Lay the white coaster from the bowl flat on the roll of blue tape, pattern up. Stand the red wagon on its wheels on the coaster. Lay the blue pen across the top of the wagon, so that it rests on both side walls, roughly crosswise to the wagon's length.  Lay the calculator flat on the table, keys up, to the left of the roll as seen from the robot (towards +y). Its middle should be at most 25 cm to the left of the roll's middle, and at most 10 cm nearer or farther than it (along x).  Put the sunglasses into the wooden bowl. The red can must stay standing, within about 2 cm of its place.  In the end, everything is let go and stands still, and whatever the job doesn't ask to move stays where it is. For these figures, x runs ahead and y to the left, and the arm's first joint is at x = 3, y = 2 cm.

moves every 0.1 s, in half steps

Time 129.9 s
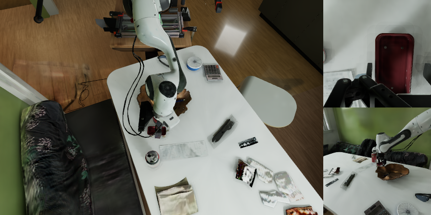C563 R492711326485598486506515599079e481608447

R495488484496500501460
R496484485496500501460
R496484485496500501460
R494486487496500501460
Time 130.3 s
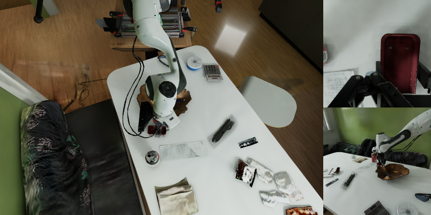C563 R492710325485598486506515599053e481608447

R494488489497500503460
R495494494498500501460
R497496497498500501460
R499498498498500501460
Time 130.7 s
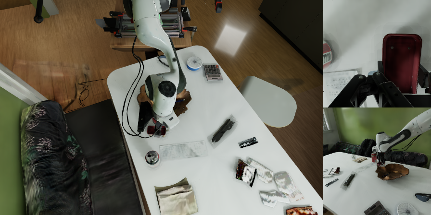C563 R491709324485598485506516598050e481609447

hold
hold
hold
hold
hold
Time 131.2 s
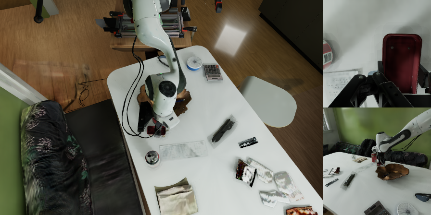C563 R491709323484597484505517598050e481608447

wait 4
R500480503
R500460503
R500432503
R499410506
R501378517
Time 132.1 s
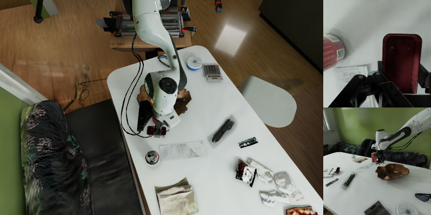C563 R491701321484597481505520598050e481604447

R503356529507502499490
R524366578509504498490
R545386623509504498490
R563428667510504500490
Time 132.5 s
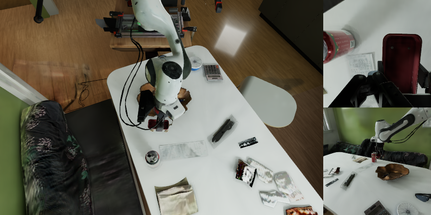C563 R496683324485597480506521598050e481588451

R572460697510502500490
R570494724511502501490
R567524742514500501490
R563538750515502503490
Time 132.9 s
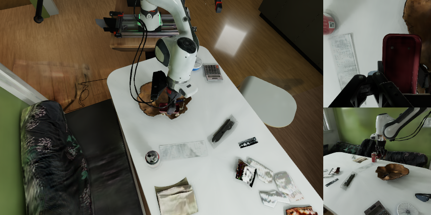C563 R509678346486597481507520598050e482567462

R560532742511502504490
R558506718505502503490
R558486700
R558476690500504503490
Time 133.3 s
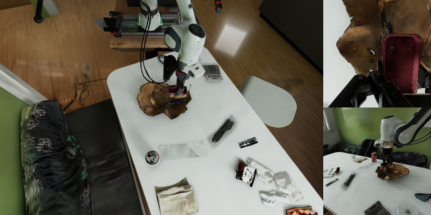C563 R521684375485598486508515599050e485555473

R559476684
R558478680
R557480675497504503490
R557482672495504504490
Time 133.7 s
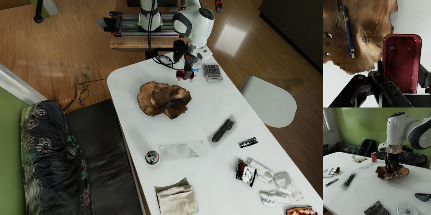C563 R533684401485598487509515599050e490546485

R559482668495504504490
R559482666495504504490
R560482663494504502490
R556484652496504501490
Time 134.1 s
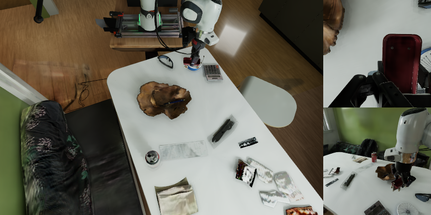C563 R545685426484598487509515598050e494541495

R553488645
R542498618
R535510598
R519516562
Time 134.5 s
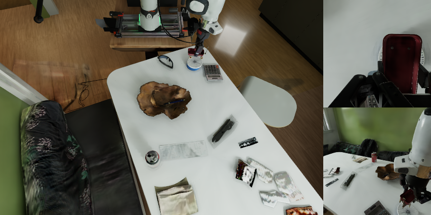C563 R552687445484598486510515598050e496539502

R509522534
R503514510
R503508500
R503504495
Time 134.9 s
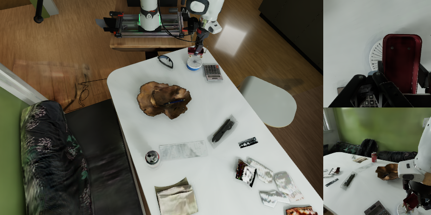C563 R553689449484598486511516598050e497539502

R505500493
R504498492
R505498493
R505498493
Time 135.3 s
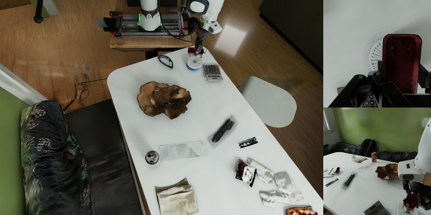C563 R553689449484598486511516598050e497539501

R505498493
R503498495
R503500495
hold
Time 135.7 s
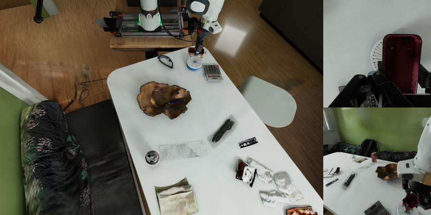C563 R553689448484598485511517598050e497539501

hold
hold
hold
hold
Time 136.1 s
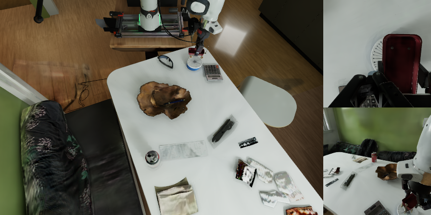C563 R553689448484598486511516598050e497539500

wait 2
R498518494
R500538490
R501550489
R507554492
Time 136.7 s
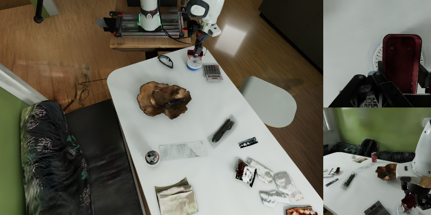C563 R552693446483597484511518598050e498541497

R513540497
R516524500
R515510503
R513502503
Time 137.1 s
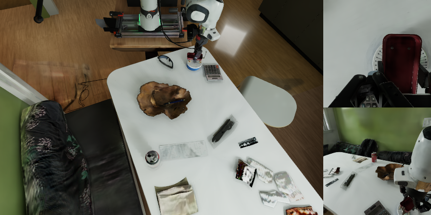C563 R552697446483598486511516598050e499544492

R511498504
R507498505
R503504503
R500510500
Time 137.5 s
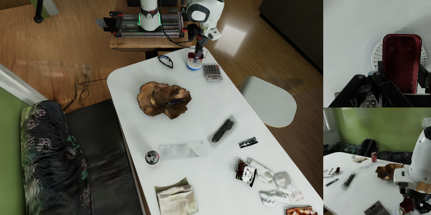C563 R554697446484598485511517598050e500544492

R497516500
R498522501
R498518501
R501514502
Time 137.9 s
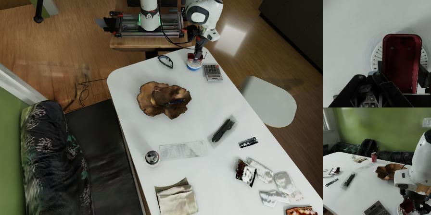C563 R553699446484598485511517598050e500545490

R503508500500500500519
R502504499500500500519
R502502499500500500519
R500502500500500500512
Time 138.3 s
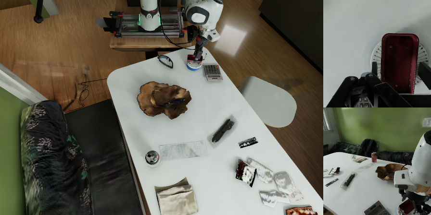C563 R554700446484598485511517598068e500545490

hold
hold
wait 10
R504480502
R507462505
